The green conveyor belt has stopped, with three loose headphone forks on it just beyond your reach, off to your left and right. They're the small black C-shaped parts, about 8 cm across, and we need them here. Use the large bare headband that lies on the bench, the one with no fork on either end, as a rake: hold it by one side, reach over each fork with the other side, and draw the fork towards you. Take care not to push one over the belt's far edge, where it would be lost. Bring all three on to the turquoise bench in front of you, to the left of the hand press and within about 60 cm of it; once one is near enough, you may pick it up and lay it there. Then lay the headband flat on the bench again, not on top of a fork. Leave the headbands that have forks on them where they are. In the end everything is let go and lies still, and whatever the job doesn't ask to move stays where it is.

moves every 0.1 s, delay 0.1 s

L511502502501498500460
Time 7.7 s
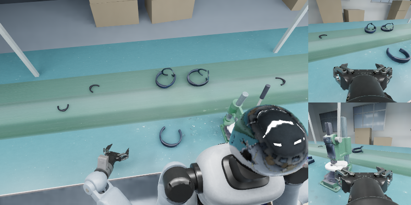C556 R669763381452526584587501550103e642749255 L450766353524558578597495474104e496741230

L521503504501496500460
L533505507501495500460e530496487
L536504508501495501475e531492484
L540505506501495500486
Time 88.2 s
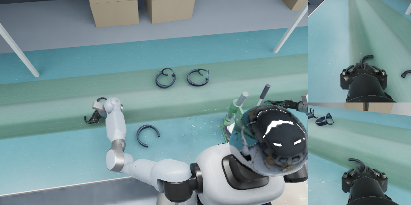C556 R719790439465570562587499549019e693720321 L383792405432573502501499600016e458731317

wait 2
R497500493 L505497501500498500500
R493500487 L510494502501497500500
R492500483500499499500 L519496506501502500500
R491498483 L524498507501508500500
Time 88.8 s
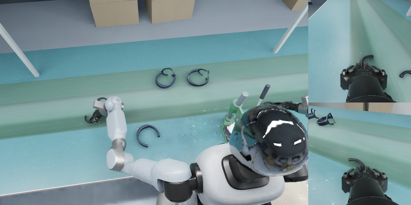C556 R717790436465570562587500549019e694721317 L385790405432573501499498600016e458731317

R492498482500498499500 L526501505500512499500
R491499482 L525500505500514500500
R491499482 L525499506500515500500
R489499481500499499500 L527500506500515500500
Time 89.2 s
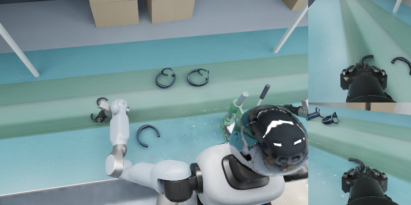C556 R714790428464570562586500550019e695721307 L395789408433573512516498599016e456733309

R488499479 L527500506500515500500
R487500477501498499500 L529501505500515500500
R486500475 L529501505500514500500
R485500475 L530501505500514499500
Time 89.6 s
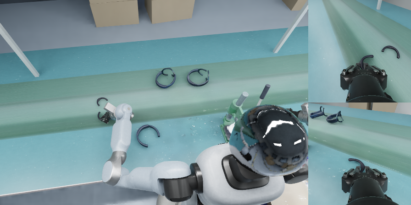C556 R709790420464570561586499551019e696721295 L405789410436573526536498593016e453733300

R484499473500498500500 L530501505500514499500
R483499472 L529500504500514500500
R483499471 L530502505500514500500
R483500471500498500500 L531502504500513500500
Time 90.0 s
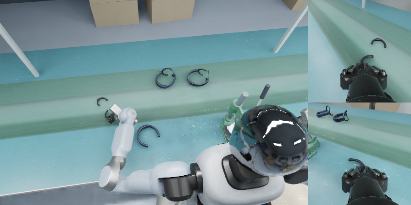C556 R703790409463570561585499553019e694721283 L417789413443573538553498585016e451732294

R484500471 L530501503500512500500
R484499471 L531501504499512500500
R483500470500498500500 L530501504499511500500
R484500471 L531501504500511500500
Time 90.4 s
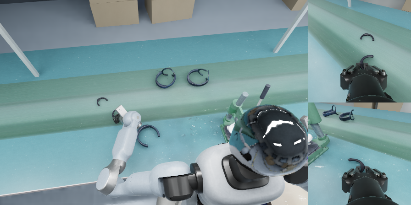C556 R697790397462570560584499554019e690722271 L429789414450573547567498574016e449730290

R484499471 L531502503500511500500
R484499471501498499500 L531502503500511500500
R484499471 L531501503500511500500
R484499471 L530501502499511500500
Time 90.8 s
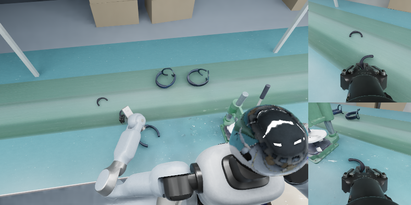C556 R691790385461570560583499556019e685721260 L441789416458573554577498563016e448729288

R483499470500499500500 L530501503499511500500
R484499471500498500500 L530501503500511500500
R484499471 L531502503500511499500
R484499471 L531502502499511499500
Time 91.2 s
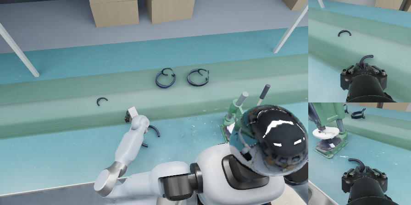C556 R684790373460570559582499557019e679719249 L453789418467573560586498550016e447728288

R482499471500498500500 L530501503500511500500e493490503
R482499472 L530500504500511500500e492488505
R480499474500498499500 L529500504500511500500
R477499475500497500500 L530499505500511500500
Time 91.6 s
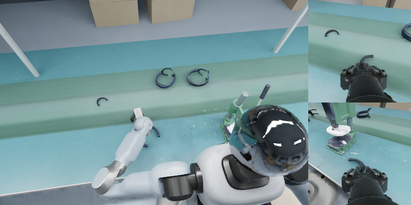C556 R676790360459570558581499559019e671716238 L467789419478573565594498534016e445725289

R475499480500497500500 L530500504500511500500
R474500481500497500500 L530500504500511500500
R469499485501496500500 L531501503500511500500e495491509
R468500487500496500500 L532501504500511499500e494490511
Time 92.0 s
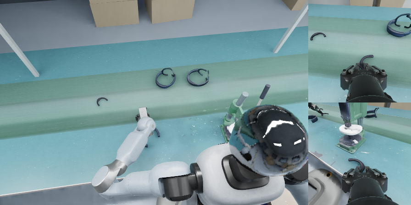C556 R667790353456570556578499562019e665714232 L478789421487573567598498521016e445724290

R467499491500496500500 L530499503500510500500
R466499493500497500500 L529499502500510500500
R466499494500497500500 L532501500500510499500
R465499495501496500500 L531501499500509500500e498494510
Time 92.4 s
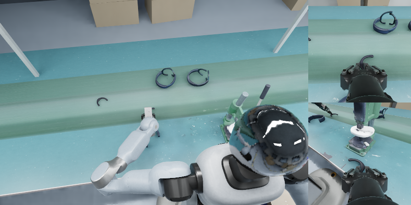C556 R654790350454570554575499566019e660712228 L490789421497573568600498507016e444722294

R466499496501496500500 L532501497500508500500e497493512
R465499495500496500500e500491496 L531499496500508500500
R466499495500496500500e503489496 L529499494500507500500
R465500495500495500500 L531500493500507499500
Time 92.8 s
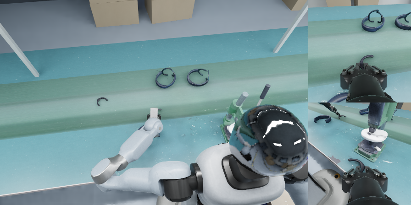C556 R641790348451570552572498570019e658710226 L501789420504573568600499496016e443720297

R465500496500496500500 L532500491500506499500e500497509
R465499496500496500500 L531500490500505499500e499496510
R465498495500496501500 L529499488500505500500
R466498495501497501500e505493499 L528500487500504500500
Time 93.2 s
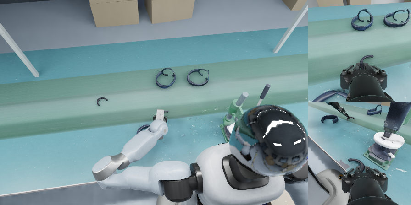C556 R627790346448571548567499574019e658709225 L513789416510573568599498488016e444720300

R466499496500497500500e507493501 L530500486500504499500
R465500495500496500500 L530502484499504499500e502501508
R464498500501496501500 L528502484499503500500e502500509
R465498503500497501500 L528499486500503500500
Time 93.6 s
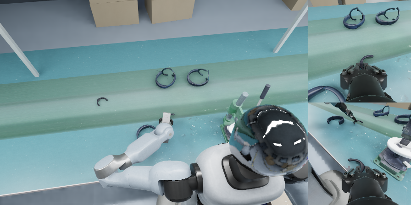C556 R614790345446571546564499577019e659708226 L523789411513573567599498483016e445722301

R466497509500497500500e509515512 L530499486500504499500
R467497513501497500500e510519516 L529500485500504499500
R469498516501497500500 L528502484500503499500
R471499519501497501500 L528502483499503500500e506504510
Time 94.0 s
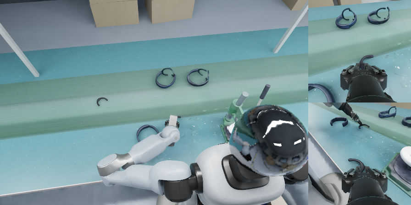C556 R601790348445571544561499579019e661715231 L534789405516573567598498479016e447724304

R472498522 L528502484499503500500e506503512
R474499523 L527499487500503499500
R474499523501498500500 L519502490
R476499522 L512504492
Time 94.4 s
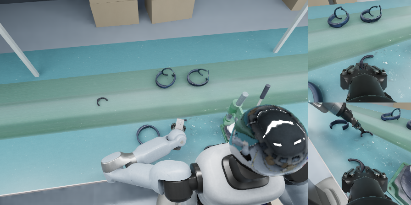C556 R591790356443570543559499580019e662727240 L544789400518573566597498475016e450726307

R485500514 L506504495
R487500511e489518512 L506504496e500497507
R487501511500499500500e487518512 L506504497e500496508
R486499511 L505503497
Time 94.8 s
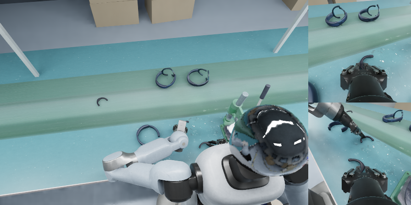C556 R584790362443570542558498581019e660735247 L546791398519573565597498475016e451727308

R490501509 L504503498
R492503506 L502502499
R494503505 L501501499
R495503505
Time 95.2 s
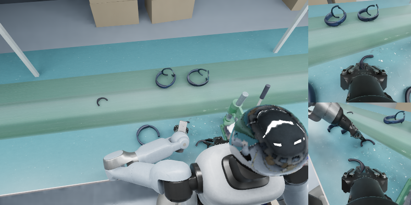C556 R580790365442570542557499582019e657740251 L547791397519573565597498475016e451727310

R496503504e490507502
R497503503e489506501 Le499496505
R497503503 Le498495506
R497504504
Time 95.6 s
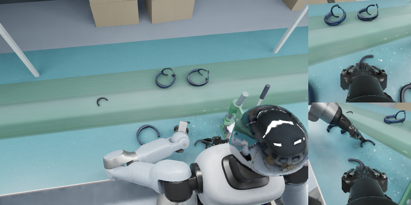C556 R579791367442570542558499582019e654742252 L548791397519573565597497475016e451726310

R496503503
R498501502
hold
hold
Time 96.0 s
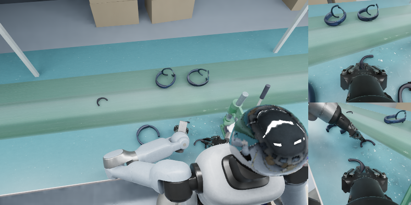C556 R578792367442570542557499582019e654743253 L547791397519573565597498475016e451726311

hold
hold
hold
R500500500500500500521 L500500500500500500525
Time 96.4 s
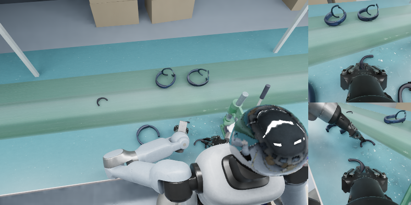C556 R578792368442570542558498582019e654743253 L547791397519573565597498475015e451726311

R500500500500500500521 L500500500500500500525
R500500500500500500516 L500501500500500500518
R500500500500500500505 L500501500500500500505
hold
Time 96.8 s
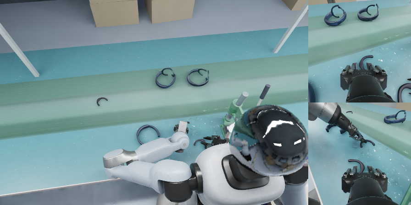C556 R578792368442570542558498582038e654743253 L547791397519573565597498475039e451725311

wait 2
R500491500 L500489499
R501481500 L500478498
R503466500 L501467500
R504456501 L501464500
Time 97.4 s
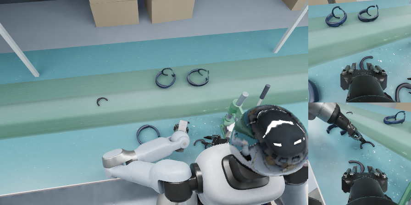C556 R578788367443571541558499582039e652743253 L547787396518574565597498475039e450724311

R503464503e448515494 L502476500
R501477505 L502489501
R503489502 Le498492506
R502490502 Le497491507
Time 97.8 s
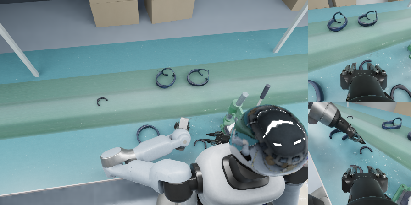C556 R579777367442570542557499582039e639747251 L547779396519573565597497475039e449723312

R502492501
R502493501
R502493501
R502493501
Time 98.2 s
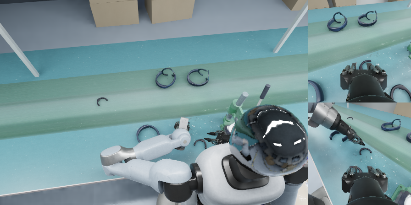C556 R580774368442570542557499582039e635748252 L547779396519573565597498475039e449721314

R501494501
R501497501 Le498494505
Le498494504
hold
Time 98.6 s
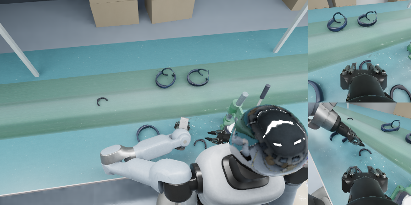C556 R580772368442570542558498582039e633749253 L547779396519573565597498475039e448720314

hold
hold
L498500503e499499500
L494500514502500500500e499499500
L488498530505499500500e499499500
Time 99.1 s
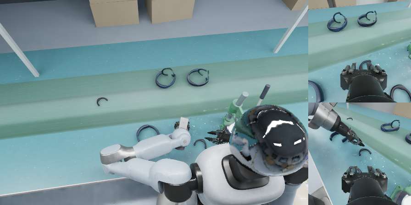C556 R580773368442570542558498582039e633749253 L547779397519573566597498474039e448720315

L478497544507497501500e499500499
L469495555508496501500e499500499
L459494564508496501500e499500498
L447493569508496502500e499499497
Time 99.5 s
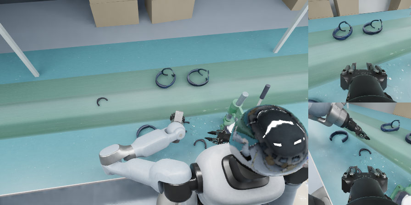C556 R580772368442570542558498582039e633749253 L539776415518566573597500477039e448719314

L435492572509495503500e499499497
L423492571508494504500e499500497
L411492566506494505500e499500497
L400492559505493505500e498499496
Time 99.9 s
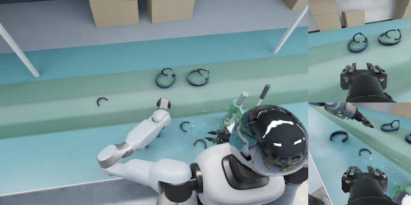C556 R580772368442570542558498582039e633749253 L515772444512557582598506481039e447719313

L390494549503493505500e498499496
L385498536500493504500e498499496
L381501523498492503500e498499496
L381506510496491502500e498499496
